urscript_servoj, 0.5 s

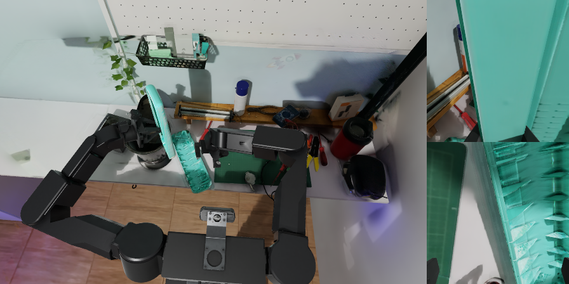R joints -91 7 105 -83 43 49 -48, 447 55 99, -9 23 -97, -24 94 24, 98. L joints 63 -72 -51 105 96 -29 -32, 428 229 353, 47 -85 -24, -87 -49 3, 24. Camera -86 2 1149, 50 3 -86, 6 -100 0
servoj([-1.5949, 0.1170, 1.8390, -1.4450, 0.7502, 0.8587, -0.8306]) # right
rq_move(6) # right
servoj([1.1068, -1.2589, -0.8940, 1.8271, 1.6799, -0.5067, -0.5648]) # left
rq_move(193) # left

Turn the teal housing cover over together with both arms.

servoj([-1.5775, 0.2617, 1.6981, -1.4341, 0.5418, 0.8610, -0.9345]) # right
rq_move(0) # right
rq_move(255) # left
